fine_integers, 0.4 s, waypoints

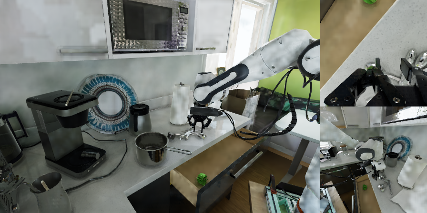R 465 -295 79, 2 -1 -100, 97 22 1, 40. Camera 327 536 547, 40 -85 -36, -91 -42 0
46544,-29533,7921,19445,24409,-10,4000

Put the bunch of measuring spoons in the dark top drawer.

51999,-37737,6433,23126,21224,-29,2918
